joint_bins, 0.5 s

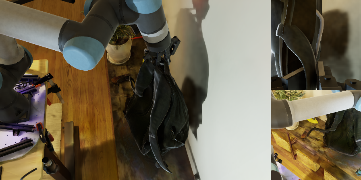R joints -208 -76 83 -112 -76 -130, 666 -135 812, 33 10 -94, 91 23 35, 6. Camera 469 -583 1333, 11 56 -82, 98 -20 0

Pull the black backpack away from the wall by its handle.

121 116 133 137 132 114 0
